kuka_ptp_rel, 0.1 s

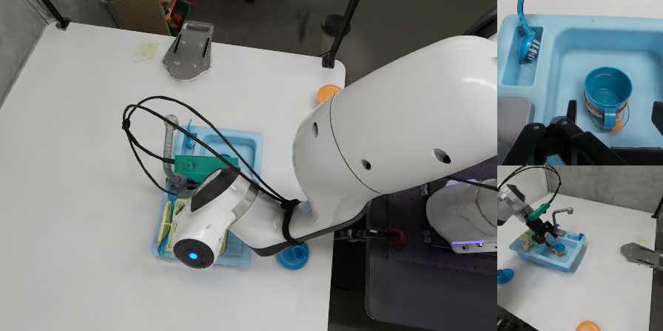R joints 5 44 5 -103 -60 125 -39, 624 -27 134, 7 -65 -76, -100 -9 -2, 75. Camera 513 174 829, 5 -31 -95, -99 -15 0

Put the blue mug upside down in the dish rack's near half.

PTP_REL {A1 -0.42, A2 0.55, A3 -0.16, A4 0.23, A5 -0.51, A6 0.42, A7 0.12}
GRIP(74.1)
